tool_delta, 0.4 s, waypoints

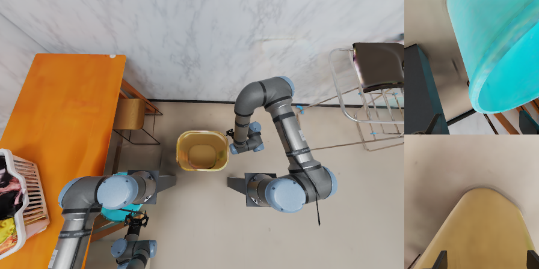R 229 1168 275, -42 90 -9, 56 18 -81, 87. L -452 1143 -252, -12 65 75, -91 -37 18, 88. Camera 1514, 0 96 27, 100 0 0

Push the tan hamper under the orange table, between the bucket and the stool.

R482574585526447552501 L500500500500500500499
